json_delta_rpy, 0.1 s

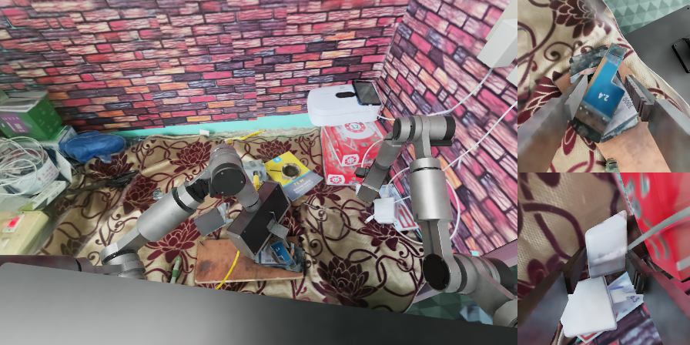R 611 -278 35, 15 -12 -98, 87 -45 19, 37. L 379 -22 71, -20 -42 -88, -89 45 -1, 41. Base. Head 7 52. Camera 145 7 687, 61 8 -79, 12 -99 0

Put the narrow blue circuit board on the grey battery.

{"right": {"grip": 0.17}, "left": {"position": {"x": 0.1, "y": -0.4, "z": -3.9}, "rotation": {"roll": -0.2, "pitch": -0.1, "yaw": 0.0}, "grip": 0.00}}
